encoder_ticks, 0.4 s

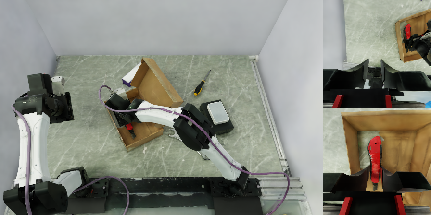R joints 60 137 109 -30 18 26, 315 158 27, 53 28 -80, 47 -88 0, 34. L joints 12 62 67 -66 1 1, 219 353 216, 49 9 -87, 19 -98 1, 40. Camera -189 2 958, 52 -1 -85, -1 -100 1
2727,3607,3288,1706,2253,2345,34,2182,2751,2812,1293,2057,2060,40

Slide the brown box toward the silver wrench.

2727,3605,3292,1705,2253,2349,48,2182,2751,2811,1293,2057,2059,40
